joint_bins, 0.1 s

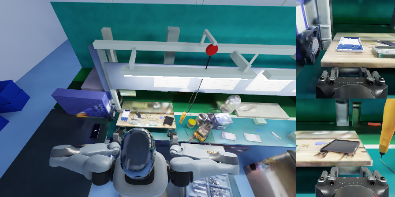R joints -25 17 -58 126 66 18 58, 446 -270 77, 90 -3 -44, -3 -100 0, 50. L joints 15 -20 67 -125 -68 -17 -57, 464 230 76, 90 -3 -43, -3 -100 0, 50. Camera -119 -37 1193, 66 1 -75, 2 -100 1

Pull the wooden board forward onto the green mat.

128 123 128 134 131 127 128 22 127 132 128 122 126 131 127 19
